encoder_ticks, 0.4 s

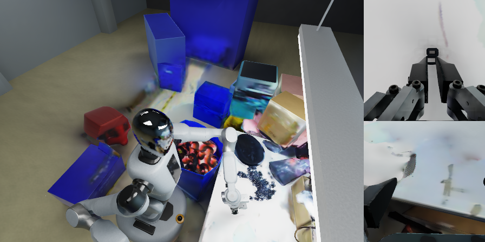R joints -119 72 71 135 26 -28 -32, 300 -337 179, 80 21 -57, 24 -97 -1, 98. L joints -17 -62 77 -92 -151 -6 -71, 490 97 36, 24 10 -97, 38 -92 0, 13. Camera 309 -410 1347, -26 64 -72, 93 38 0
691,2871,2854,3588,2338,1728,1681,98,1858,1337,2924,997,329,1983,1243,13

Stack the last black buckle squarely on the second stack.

691,2871,2854,3588,2338,1728,1681,98,1863,1333,2924,1012,330,1987,1252,8
